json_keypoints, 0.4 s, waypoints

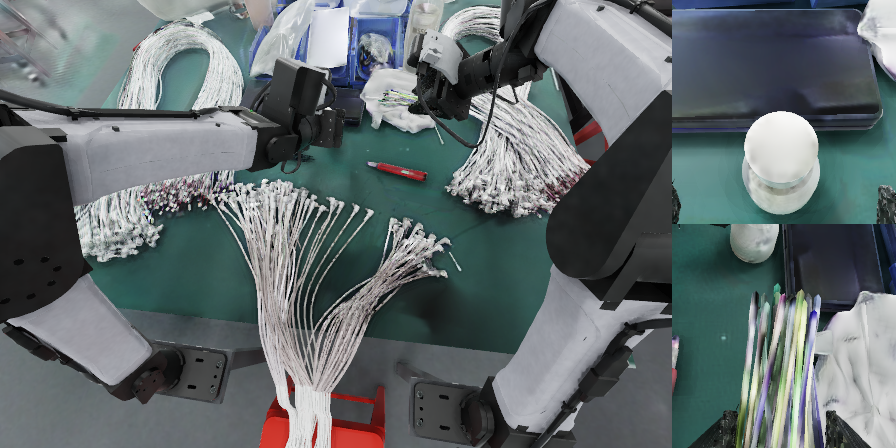R 504 -131 138, 27 65 -71, 96 -14 23, 35. L 496 56 84, 77 -9 -63, -11 -99 0, 78. Camera 86 -56 522, 38 10 -92, 12 -99 -6
{"right": {"points": [471.9, -209.7, 223.0, 477.4, -127.2, 131.7, 530.7, -135.1, 144.6]}, "left": {"points": [403.1, 66.6, 159.2, 490.2, 7.1, 83.9, 501.4, 104.5, 83.6]}}

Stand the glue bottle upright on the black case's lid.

{"right": {"points": [471.9, -209.6, 223.2, 494.5, -129.6, 136.0, 513.7, -132.5, 140.7]}, "left": {"points": [425.8, 62.0, 128.1, 512.8, 1.9, 53.0, 524.3, 99.6, 52.6]}}
